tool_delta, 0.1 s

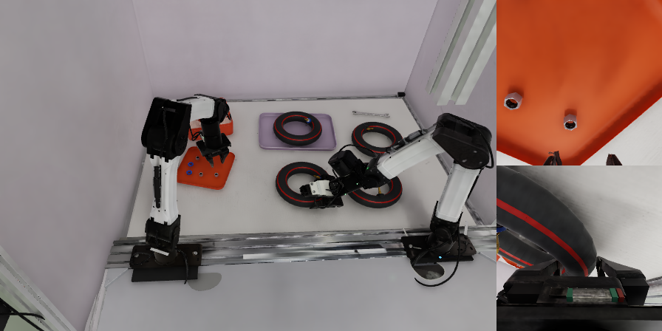R 208 911 748, -65 74 16, 19 36 -92, 43. L -108 875 891, 5 100 2, 90 -5 43, 29. Camera 939, 0 71 71, 100 0 0

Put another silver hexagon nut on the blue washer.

R502504500498501499491 L494489520508498493499
